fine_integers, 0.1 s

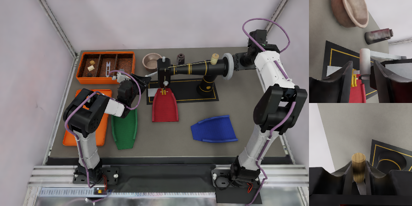R 511 -339 158, 51 -10 -86, -86 -5 -50, 20. L 468 93 89, 93 -31 -21, 4 -48 88, 37. Camera -100 10 858, 49 4 -87, 2 -100 -4
51076,-33888,15794,-19884,19355,-6435,2002,46837,9303,8866,18054,7559,11877,3744

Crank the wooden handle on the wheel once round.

52168,-33908,20156,-19888,19536,-6380,708,46840,9291,8877,18052,7556,11878,3793
